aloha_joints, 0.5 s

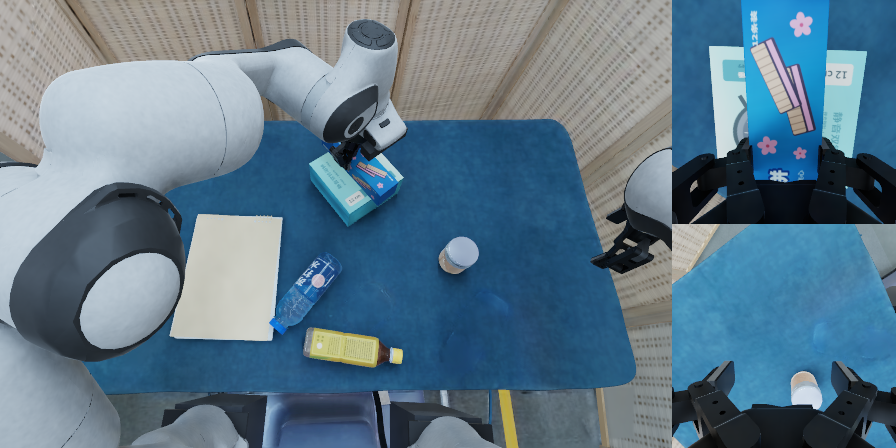R joints -15 -21 -13 -142 -5 122 50, 375 -451 278, 0 0 -100, -87 49 0, 85. L joints 4 32 -34 -101 22 128 55, 596 -34 145, 2 -1 -100, -65 76 -1, 46. Camera 154 5 838, 37 0 -93, 5 -100 2
[0.075, 0.567, -0.593, -1.768, 0.390, 2.235, 0.961, 0.54, -0.259, -0.365, -0.223, -2.483, -0.094, 2.128, 0.874, 1.00]

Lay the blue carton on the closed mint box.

[0.079, 0.584, -0.599, -1.758, 0.398, 2.215, 0.995, 0.54, -0.259, -0.365, -0.223, -2.483, -0.094, 2.128, 0.874, 1.00]
